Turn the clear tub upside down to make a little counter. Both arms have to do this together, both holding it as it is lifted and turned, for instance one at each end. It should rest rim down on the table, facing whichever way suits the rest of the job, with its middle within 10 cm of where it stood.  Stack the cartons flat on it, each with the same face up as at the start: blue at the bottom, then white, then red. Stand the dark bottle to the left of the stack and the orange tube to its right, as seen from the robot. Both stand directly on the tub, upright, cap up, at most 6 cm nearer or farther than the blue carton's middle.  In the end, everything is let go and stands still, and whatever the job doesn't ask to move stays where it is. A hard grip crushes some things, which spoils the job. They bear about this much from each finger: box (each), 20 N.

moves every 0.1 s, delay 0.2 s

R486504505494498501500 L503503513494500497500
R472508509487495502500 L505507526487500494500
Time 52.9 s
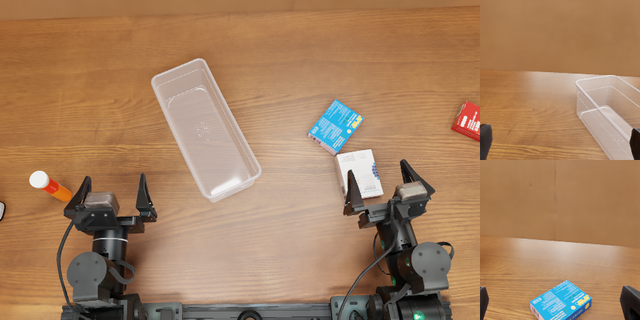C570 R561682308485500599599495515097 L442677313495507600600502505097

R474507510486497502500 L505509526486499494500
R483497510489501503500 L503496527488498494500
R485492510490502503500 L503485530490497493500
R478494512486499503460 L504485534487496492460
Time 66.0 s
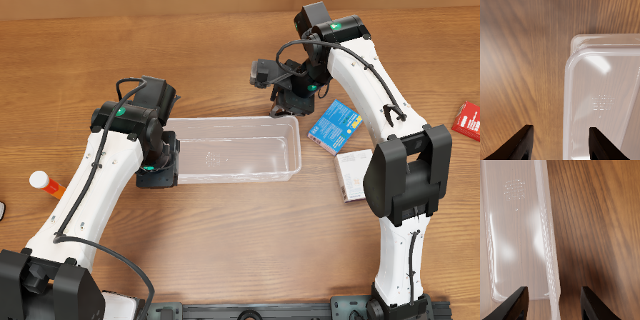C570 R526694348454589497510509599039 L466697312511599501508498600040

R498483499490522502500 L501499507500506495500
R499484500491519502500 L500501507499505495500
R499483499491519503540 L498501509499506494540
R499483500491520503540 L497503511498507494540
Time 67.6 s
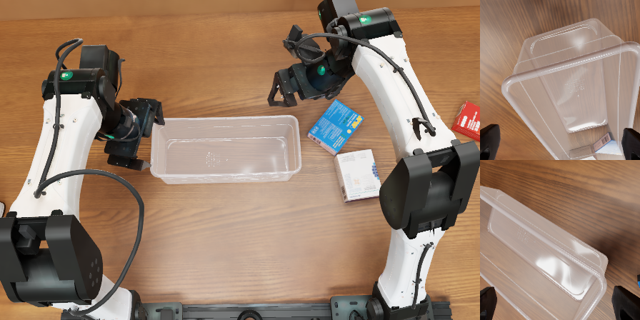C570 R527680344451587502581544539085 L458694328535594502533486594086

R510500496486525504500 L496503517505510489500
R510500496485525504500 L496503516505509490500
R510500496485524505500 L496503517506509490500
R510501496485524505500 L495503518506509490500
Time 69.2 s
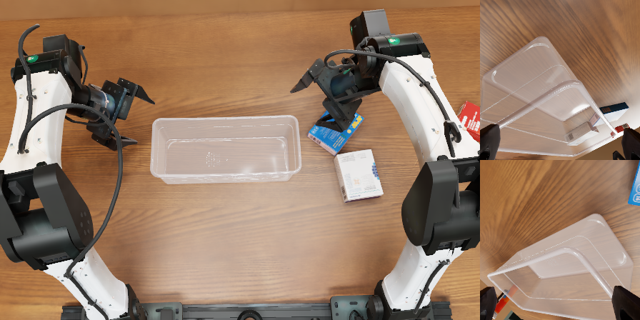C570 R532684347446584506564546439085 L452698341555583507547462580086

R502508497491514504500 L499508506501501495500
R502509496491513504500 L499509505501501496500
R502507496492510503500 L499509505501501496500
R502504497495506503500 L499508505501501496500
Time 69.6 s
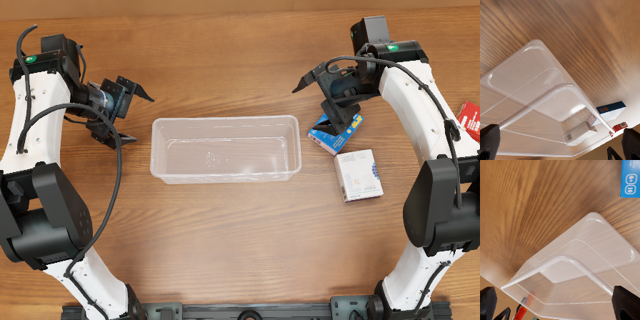C570 R533686348445583507554542427085 L452698343555583509547460579086

R501502498497503502500 L499508504500501496500
R501502497498502502500 L499508504500501496500
R501502497 L499508504500501496500
R501502497 L499505504501500497500
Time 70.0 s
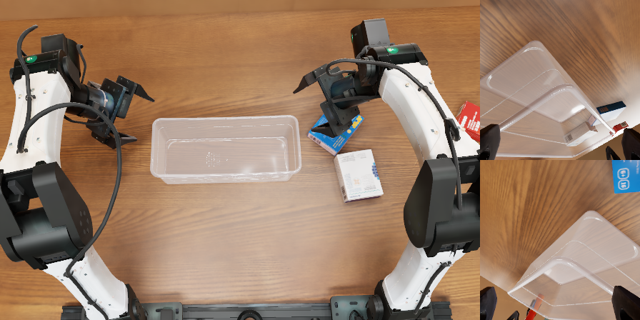C570 R533687348444583507550540423085 L452699343556582509547460579086

L500501503
hold
hold
hold
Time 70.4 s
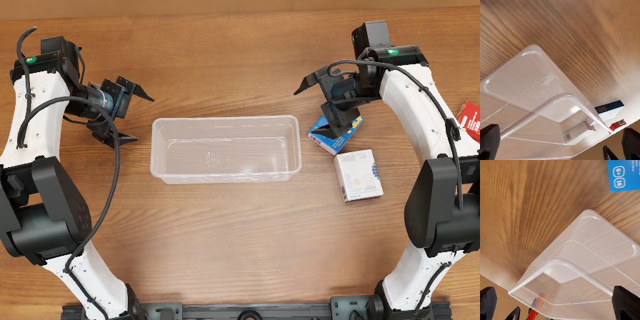C570 R533687348443582507548540422085 L452700344558581509546458578086

hold
hold
R499515500496500500500 L502516501495501500500
R497529500491501499500 L504531502490501500500
R496542499487501499500 L505541504488502500500
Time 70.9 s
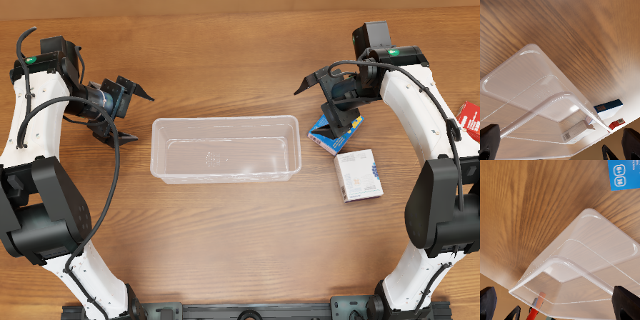C570 R533687348443582507548540422085 L452700344558581509546458578086

R496545499486501499500 L504532504490501501500
R495543499487501499500 L504523505493502502500
R494535500490501500500 L504518506494502502500
R494529501492501500500 L504515505495501502500
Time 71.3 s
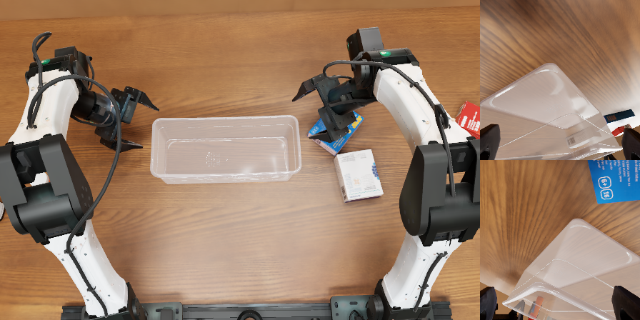C570 R533695348443582500547533418085 L452712344560580499545467583086

R491524497491500500490 L508511498493501502490
R488520495490500500490 L511506496493501503490
R487517495491499500495 L513503496493501503495
R484515495491499499500 L512503496493500502500
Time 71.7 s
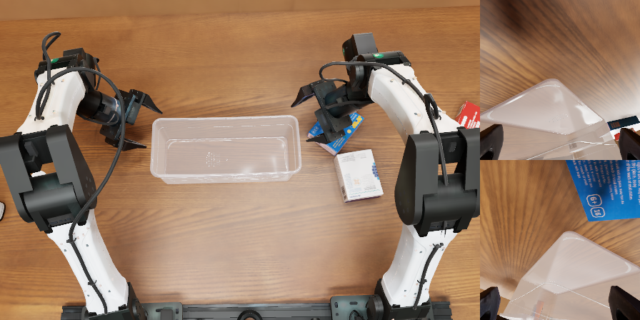C570 R533701349443582497545528415078 L453717345560580495546470584079

R484513495492499499500 L510503495493499502500
R485513495492499499500 L509503495493499502500
R487513495492499500500 L509503495493500502500
R487513496492499500500 L509504495494500502500
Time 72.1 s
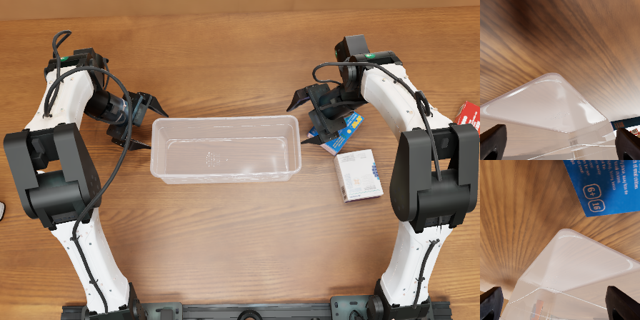C570 R530703348443582493545523414076 L457717343560579491547475585076

R489512497494499499500 L507503497495500503500
R491511498495499499500 L504501498496500503500
R493511498496498499500 L503501498497500503500
R494511499496498499500 L502501498497500502500
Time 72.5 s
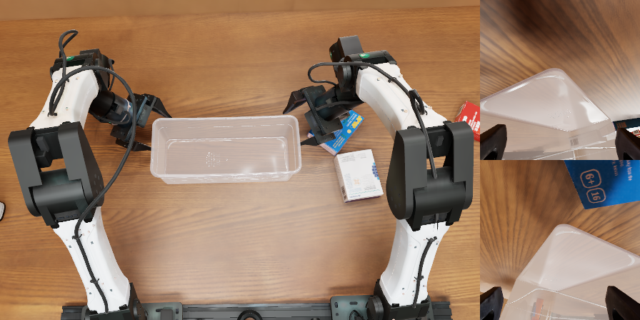C570 R528703347443581490545521413076 L458718342560579488547477585076

R494511499496498499500 L502501498498500502500
R494511499496498499500 L502501498498500502500
R495510498497499499500 L502501499
R497506499
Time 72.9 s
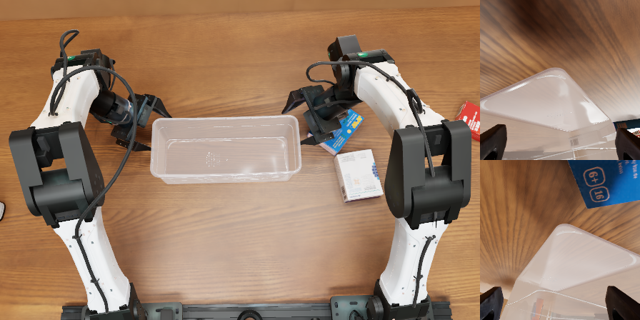C570 R527704347443581489545520413076 L459718342560579487547478586076

hold
hold
hold
R497500500 L503499499
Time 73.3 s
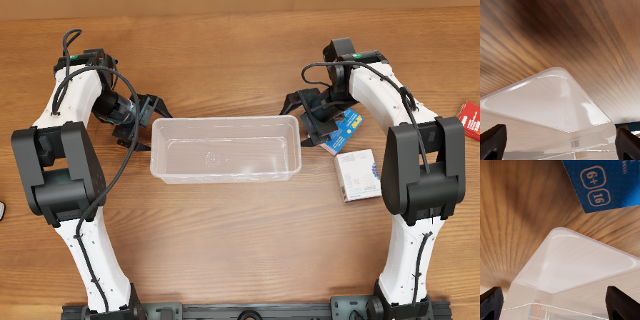C570 R526706347443581486546517413076 L459718342559580486547480586076

R494499499 L507498498
R491498497 L510497498
R489496497 L512496497
R486495496 L515494497
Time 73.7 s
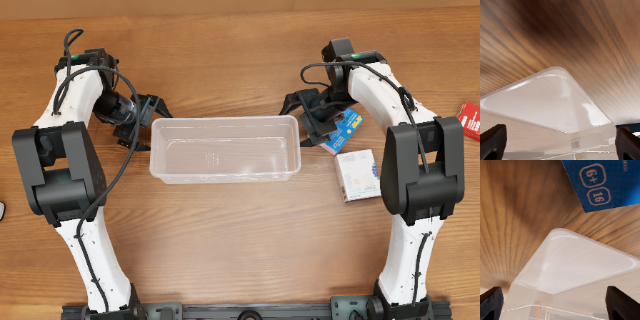C570 R526706347444582486546516413076 L459718341557581486548481586076

R483493496 L519492496
R483492496500499503500 L519491495501500496500
R482491496500499504500 L519490495501500495500
R482467495507498509500 L519466494507501491500
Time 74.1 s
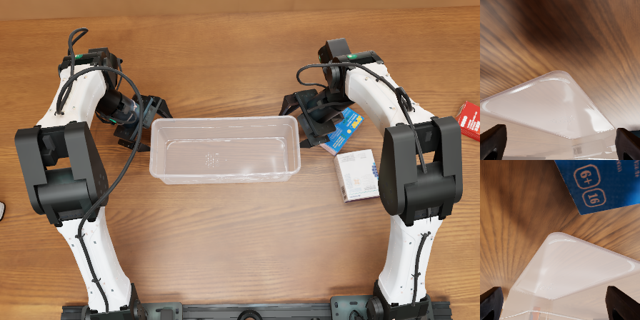C570 R526707347447584486546514412076 L459719341555582485548484586076

R482443494513496513500 L520443494513502487500
R482431493519495516500 L520431495520504483500
R482427493522493518500 L520429495523505480500
R483444490517493518500 L520446494519505480500
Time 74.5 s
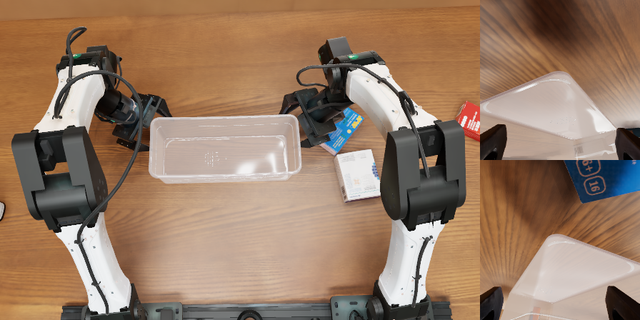C570 R525703346447584491546519413076 L459714341554584489549480585076

R484461488511493516500 L522462493514505482500
R486475488505495513500 L522474494509504484500
R485478489503495512500 L522478495507503486500
R485478490503496511500 L521478497506502487500
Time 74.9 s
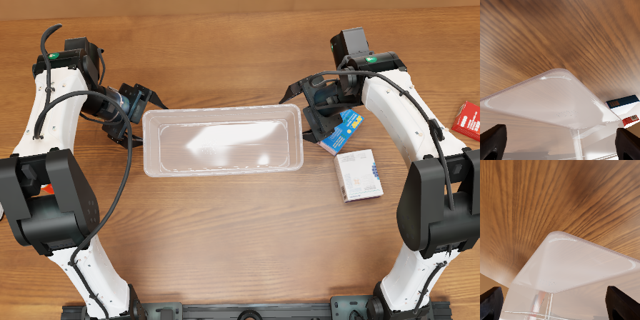C570 R525690345442581503547537420076 L459703341559581499551464578076

R485477491503496511500 L521478497506501487500
R485478491503496511500 L521477497505501487500
R485477491503496511500 L521477497505501487500
R485477491503497511500 L520477497505501487500
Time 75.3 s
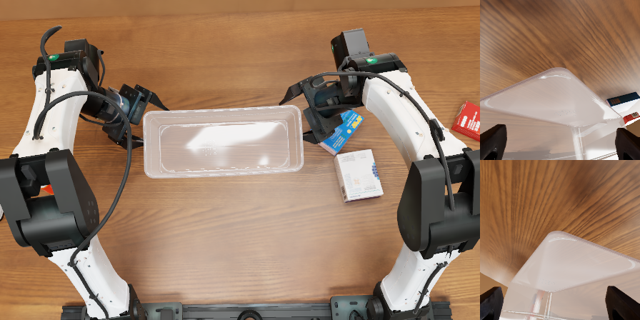C570 R525690345441581503548537421076 L459703341559580499551463578076

R485477491503497511500 L520477498506501487500
R485469489509494514495 L521469497512503484495
R485460488515492517495 L521460495518506481495
R484454486519489519500 L522454493523508479500
R483453485521487520500 L522453493526510479500
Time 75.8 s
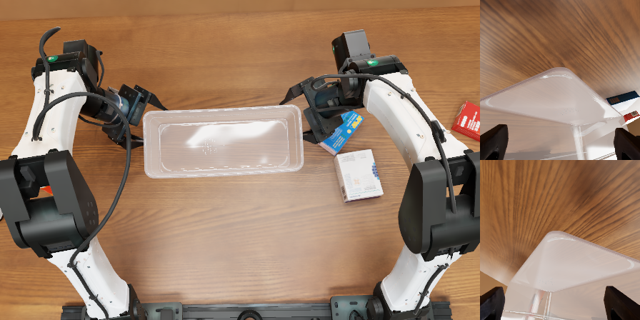C570 R525690345440580506548541423072 L459702341561579501551460576074

R484458483521486519500 L523457492526512479500
R484464480521485518500 L523461491526513479500
R484468479521483517500 L523465490526515480500
R484470478521482516500 L522466489527515480500
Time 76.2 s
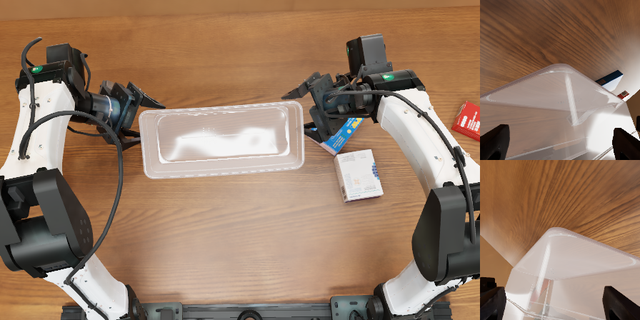C570 R526682343432572518548561437071 L459696341567573512552442563072

R485473478521481515500 L522467489528516481500
R485475477522480514500 L522468489529516482500
R485476477522480513500 L522469490530517483500
R485476476523479512500 L521469489530517484500
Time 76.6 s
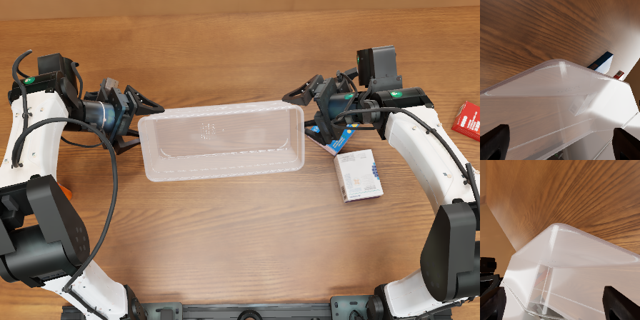C570 R527680340425562524550576459071 L460693340575564517554426541072

R485476475523479511495 L521470489531517484495
R485475475524478511495 L520470488531517485495
R485476475525477510500 L520470488531517486500
R484476475525477510500 L520470489531517487500
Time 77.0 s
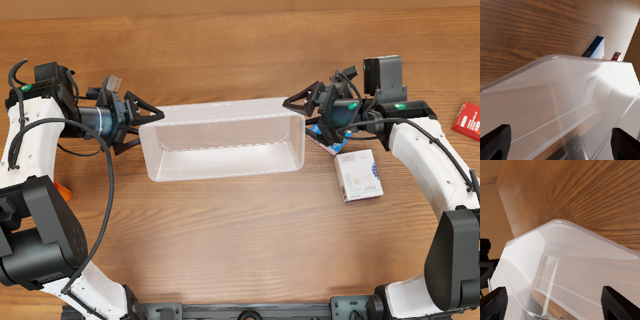C570 R527680337422556526552583478068 L461693340579558518555419520070

R485477475526477508500 L520472489530517488500
R485477475526477508500 L520474489530517488500
R485477476526476507500 L519475491530517489500
R485477477526476506500 L518477493530517490500
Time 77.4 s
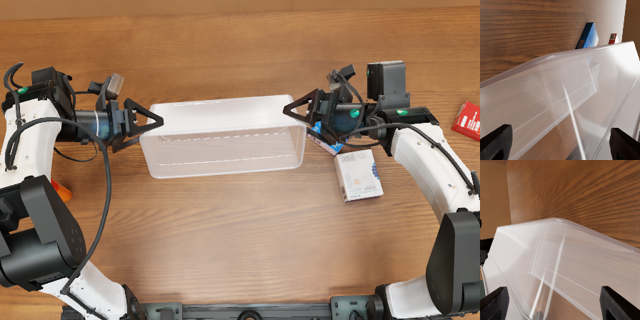C570 R528681335418552526554584503067 L461691339582554518556417493069

R485478477526476505500 L518479496530516491500
R485477480526476504500 L517480499530516492500
R485477482527476504495 L516481500529516494495
R485475486528475503495 L516482500529516495495
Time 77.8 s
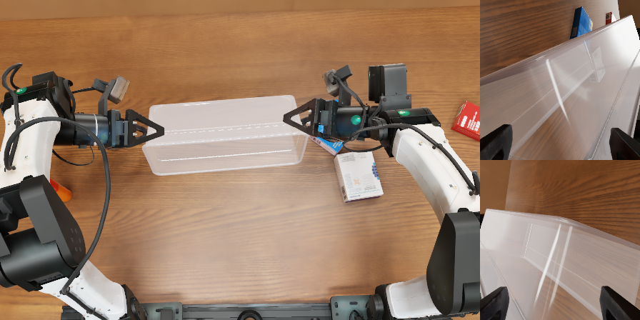C570 R529683331418552523557577529067 L463689337584552515554424465069

R485476489528476502500 L516484500529515497495
R484479491528476501500 L517486500528515499500
R485483491527477500500 L517487500527515501500
R485486491527478498500 L518487499528515503500
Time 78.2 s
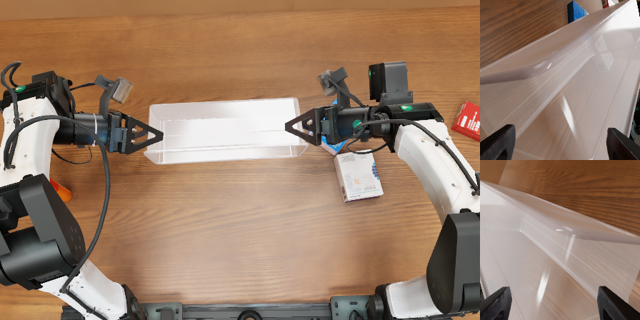C570 R530683330418554520556566550063 L462688337583553515552434445064

R485488491527479496500 L518486498528515504500
R484489491526480495500 L518485496528514505500
R485490492525482493495 L519486493527513506500
R485488492525483493495 L520487492525513507500
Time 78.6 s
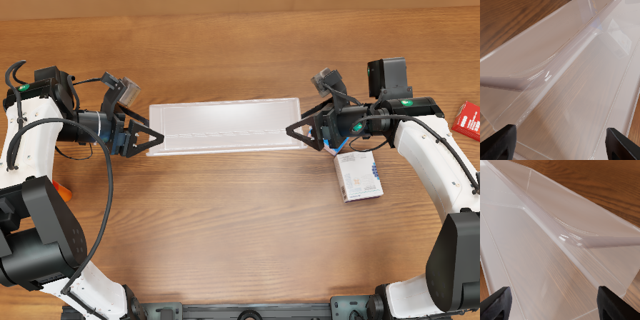C570 R532685330421558520553548570063 L462690340579559517551453428063

R485487492526484492500 L520489491523512507495
R485485491526484491500 L520490491523512507495
R486488489526485491500 L520494489522511508500
R486494487525486490500 L521497489522510508500
